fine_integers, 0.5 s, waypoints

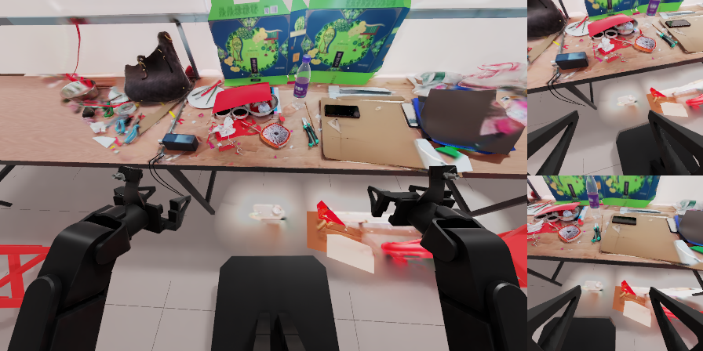R 392 -282 184, 84 0 -55, 0 -100 1, 99. L 385 272 184, 76 -20 -62, -26 -97 0, 99. Base. Camera 216 28 566, 50 2 -86, 0 -100 -2
39168,-28165,18427,27547,57,14947,9909,38540,27191,18405,27025,-3621,13194,9912,0,0,0

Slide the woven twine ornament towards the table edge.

39154,-28165,18411,27545,59,14947,9902,38538,27176,18401,27020,-3617,13191,9912,2517,486,58
